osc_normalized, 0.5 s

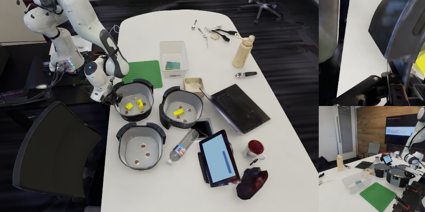R 266 -329 112, 17 2 -98, 98 11 17, 6. Camera 443 -1034 1120, 7 55 -83, 99 -13 0

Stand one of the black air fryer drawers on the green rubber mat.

[0.305, 0.262, 0.012, -0.001, 0.012, 0.298, 0.99]
